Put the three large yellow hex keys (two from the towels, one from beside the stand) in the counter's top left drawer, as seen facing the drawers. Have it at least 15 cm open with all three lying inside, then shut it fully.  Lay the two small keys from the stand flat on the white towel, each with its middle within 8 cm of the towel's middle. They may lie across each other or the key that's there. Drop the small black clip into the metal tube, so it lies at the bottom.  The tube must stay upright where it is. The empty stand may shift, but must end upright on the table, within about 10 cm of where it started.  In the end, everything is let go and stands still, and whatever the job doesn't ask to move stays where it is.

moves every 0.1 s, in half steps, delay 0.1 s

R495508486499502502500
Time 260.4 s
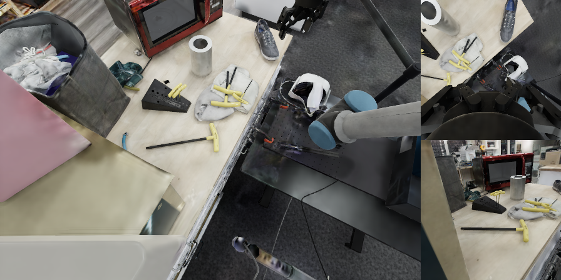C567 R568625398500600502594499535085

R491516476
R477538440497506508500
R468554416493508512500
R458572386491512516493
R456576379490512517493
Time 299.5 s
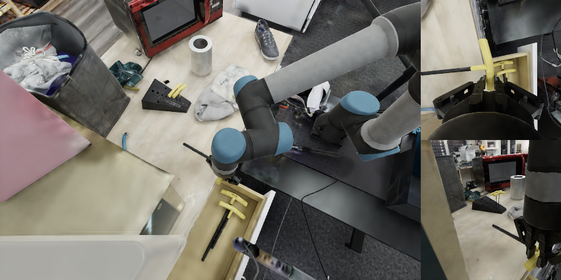C567 R511683292501600500581499441019

R599508422499414502490
R586510422500416503490
R573512422500416503490
R543516432499416502490
R522518441500414500490
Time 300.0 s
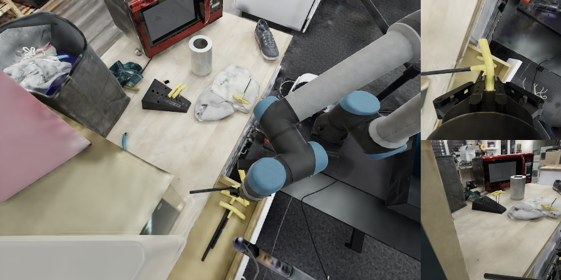C567 R530686276500600500600500503019

R493522450500414500490
R477524450499414502490
R465530456499416502490
R464534458499416502490
R468564463500438500490
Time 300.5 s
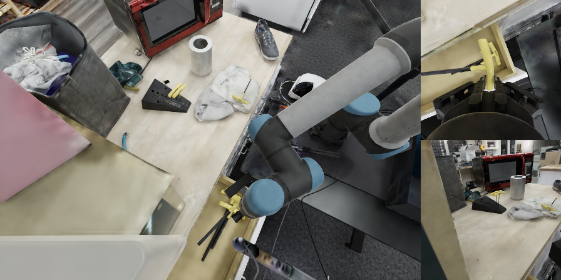C567 R528692266501600500577500564019

R470590467499458502490
R482624477499484502490
R491636486499492502490
R500626493
R499604494
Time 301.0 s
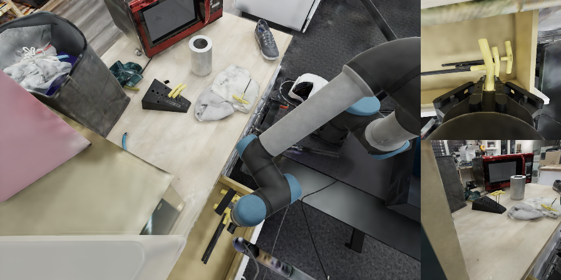C567 R523716261500600500559500581019

R502570494
R501552496
R502524497500500500514
R502510497500500500514
R502500497500500500514
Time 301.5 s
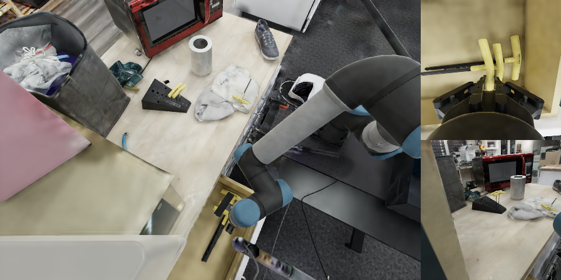C567 R523729261500600500559500581023

R502500497500500500506
hold
hold
hold
hold
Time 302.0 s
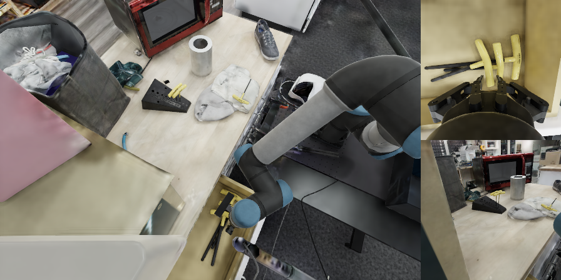C567 R523729260500600500559500581033

hold
R500484500502500501500
R500468503502498504500
R512428507504496508500
R522398511504494511500
R562392504508492513488
R594408498509490514488
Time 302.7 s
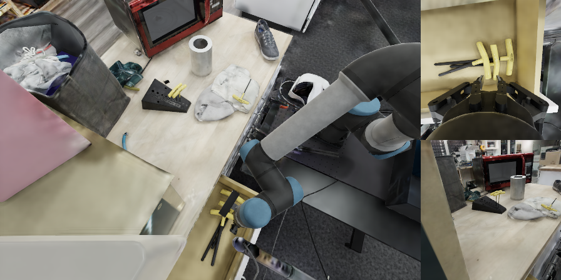C567 R526717262496600502557500582032

R633434490511490516478
R641448489509492514488
R624478488508492513480
R600498490506492512491
R551544498506492512491
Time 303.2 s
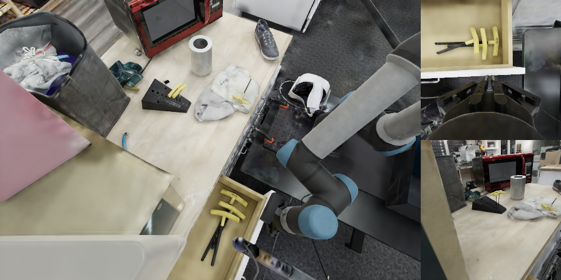C567 R553706260485598509551500586005

R522574504506494512500
R497576508506496509500
R496556505505498506500
R496526502
R499514502
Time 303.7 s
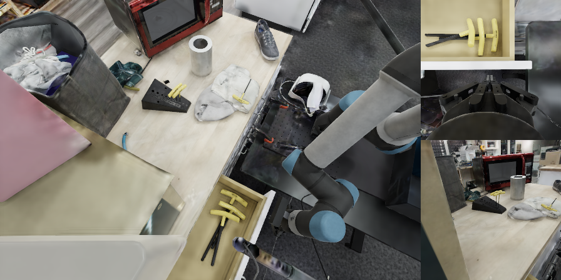C567 R557718260478597512548500587001

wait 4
R492500504
R484500508
R479500512
R479500512
R471500516502498504499
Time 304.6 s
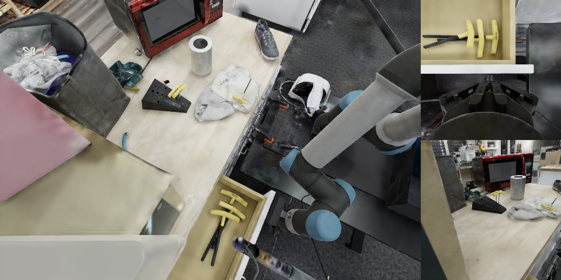C567 R555719262477597513548500588001

R463500520504498508499
R440500530506500515499
R426502539508502519499
R407502550512502524499
R401502555515500526499
